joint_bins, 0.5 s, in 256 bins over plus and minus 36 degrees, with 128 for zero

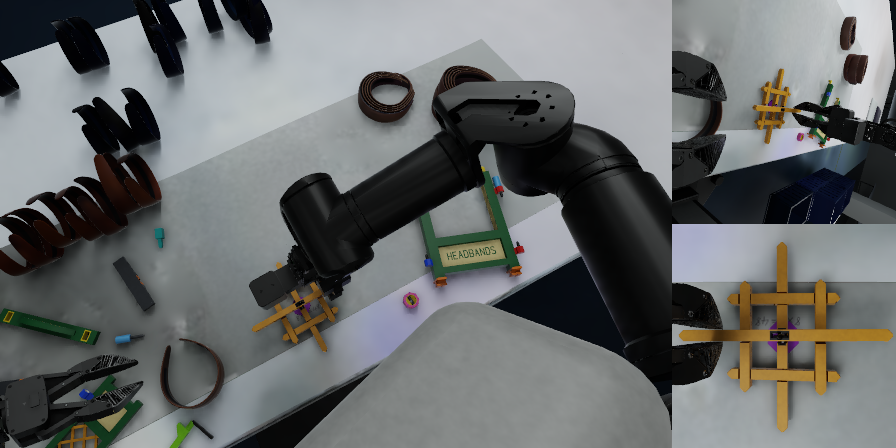R joints -86 -18 110 -104 -63 69 12, 349 -52 45, 0 0 -100, 100 6 0, 12. L joints -3 68 -21 -79 45 -9 -83, 333 313 159, -4 -91 -41, -97 -6 23, 34. Camera 165 21 872, 34 -17 -93, -44 -90 0

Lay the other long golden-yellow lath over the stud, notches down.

131 129 130 131 130 125 127 0 128 128 128 128 128 128 128 95
